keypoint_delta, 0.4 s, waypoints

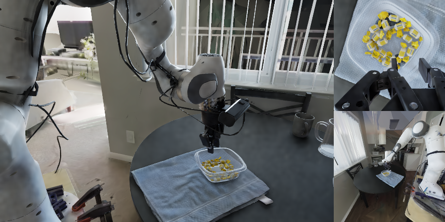R 173 467 698, 13 99 3, -63 11 -77, 36. Camera 602, 0 42 91, 100 0 0

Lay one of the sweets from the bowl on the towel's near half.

R554510516475504510502498484
